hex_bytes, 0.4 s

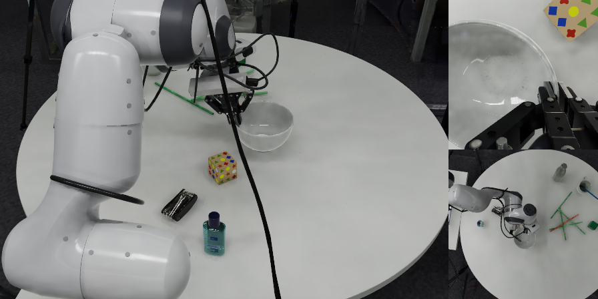R 30 790 1060, 23 97 -6, -95 24 21, 8. Camera 910, 0 64 77, 100 0 0

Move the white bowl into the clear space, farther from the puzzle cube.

9795988C07F580B805FF7
